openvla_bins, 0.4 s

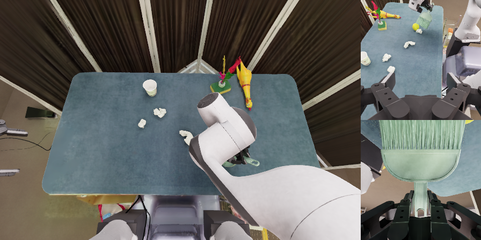R 254 149 642, 54 63 56, 57 -76 31, 21. L -398 80 404, 70 17 69, 13 92 -36, 85. Camera 849, 1 -37 -93

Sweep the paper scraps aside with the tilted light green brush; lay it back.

121 159 133 101 173 153 0 128 128 128 128 128 128 255
